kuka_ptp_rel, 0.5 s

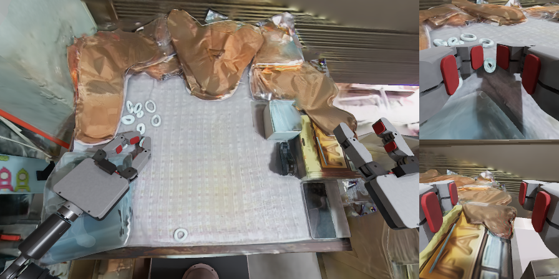R joints -132 45 -96 109 -112 -23 -31, 544 -459 148, 98 11 -19, 11 -99 -3, 106. L joints -74 -87 120 -89 32 2 -27, 570 179 19, 82 -48 -32, -52 -85 -3, 19. Camera 329 0 623, 36 -6 -93, -4 -100 5

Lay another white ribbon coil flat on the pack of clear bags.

R: GRIP(105.8)
L: PTP_REL {A1 0.07, A2 2.54, A3 2.12, A4 -4.66, A5 -0.15, A6 3.90, A7 -1.91}
L: GRIP(18.6)
